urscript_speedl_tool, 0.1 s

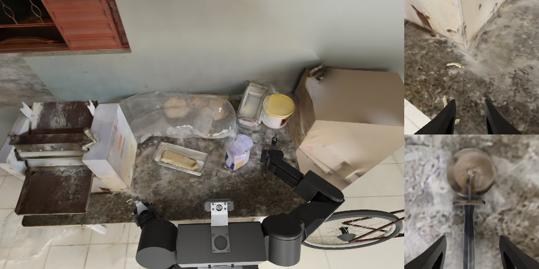R 358 1168 611, 9 93 37, 97 0 -23, 55. L -312 1124 334, -47 61 64, 82 4 57, 29. Camera 1227, -1 83 55, 100 1 0

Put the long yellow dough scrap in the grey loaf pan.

speedl(in_tool([0.000, 0.000, 0.000, 0.00, 0.00, 0.00]), a=5) # right
rq_move(113) # right
speedl(in_tool([-0.060, -0.104, 0.071, 0.57, -0.05, -0.67]), a=5) # left
rq_move(180) # left
